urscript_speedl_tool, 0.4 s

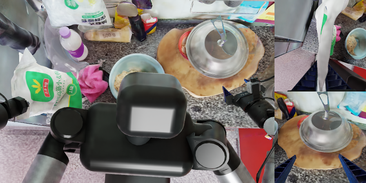R 432 972 234, -26 56 79, 95 0 31, 103. L -393 783 117, 5 91 40, 92 -20 33, 16. Camera 1203, 0 98 20, 100 0 0

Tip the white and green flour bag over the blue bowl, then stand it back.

speedl(in_tool([0.000, 0.000, 0.000, 0.00, 0.00, 0.00]), a=5) # right
rq_move(0) # right
speedl(in_tool([-0.023, -0.062, 0.086, 0.30, 0.02, -0.05]), a=5) # left
rq_move(255) # left
